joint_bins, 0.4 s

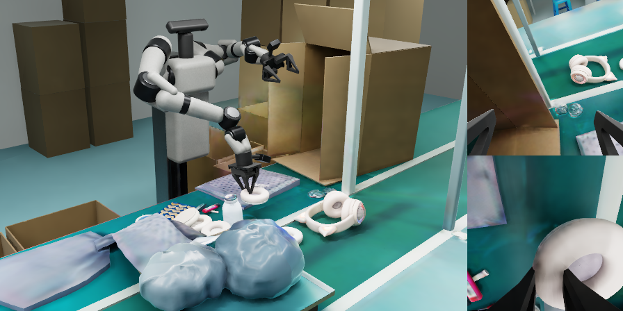R joints -66 38 -80 -104 8 54 -43, 446 -96 96, 17 1 -98, 98 3 18, 23. L joints -153 119 -126 -141 78 40 11, 280 261 415, 93 -3 -37, -14 -95 -28, 89. Camera 1647 -1211 818, -71 62 -34, 66 75 0

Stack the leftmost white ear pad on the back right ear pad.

129 110 137 173 112 97 106 0 128 128 128 128 128 128 128 253
